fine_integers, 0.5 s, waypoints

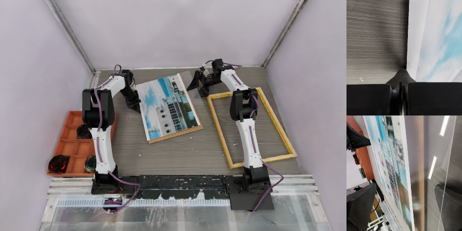R 507 -81 47, 5 85 -52, 5 -53 -85, 86. L 409 230 13, 4 -20 -98, 28 -94 20, 0. Camera -115 14 859, 50 2 -87, 0 -100 -2
50708,-8130,4681,-21242,-235,-881,8597,40918,23017,1278,29065,4241,147,0

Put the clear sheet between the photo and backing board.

50066,-8018,4140,-21432,-3,-409,8672,40918,23017,1279,29065,4241,147,0
